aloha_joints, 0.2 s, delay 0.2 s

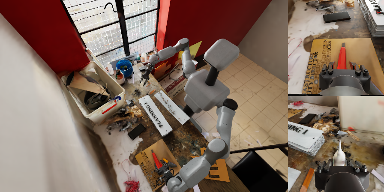R joints 21 -37 -63 115 65 -26 -37, 352 -476 82, 65 29 -70, 40 -92 -1, 39. L joints 143 61 -78 -33 -68 -14 81, 640 243 50, -3 -59 -81, -100 5 0, 54. Camera 762 227 1193, -27 -44 -86, -85 53 0
[2.494, 1.067, -1.359, -0.568, -1.188, -0.252, 1.406, 0.61, 0.363, -0.638, -1.108, 2.008, 1.142, -0.461, -0.640, 0.43]

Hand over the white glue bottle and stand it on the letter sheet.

[2.494, 1.067, -1.359, -0.568, -1.188, -0.252, 1.406, 0.62, 0.499, -0.349, -1.180, 2.038, 1.385, -0.468, -0.390, 0.25]
